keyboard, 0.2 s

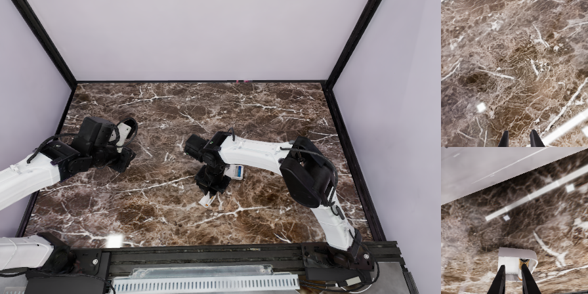R -18 813 317, -14 97 -22, 88 2 -48, 14. L -268 702 401, 27 81 51, 88 0 -47, 21. Camera 838, 2 85 53, 100 -2 0

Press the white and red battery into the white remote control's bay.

R> r10 s2 i1 l1 L> x1
